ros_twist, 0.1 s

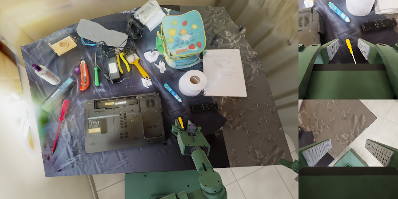R 308 -439 130, 26 -1 -96, -70 -69 -18, 85. L 518 -53 56, 56 -5 -83, -10 -100 0, 53. Camera 424 139 785, 28 -5 -96, -4 -100 4

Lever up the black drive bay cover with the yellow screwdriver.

right_twist: {linear: {x: 0.000, y: 0.000, z: 0.000}, angular: {x: 0.19, y: 0.02, z: -0.72}}
right_gripper: {position: 0.085}
left_twist: {linear: {x: 0.008, y: 0.000, z: -0.037}, angular: {x: 0.00, y: 0.00, z: 0.00}}
left_gripper: {position: 0.056}
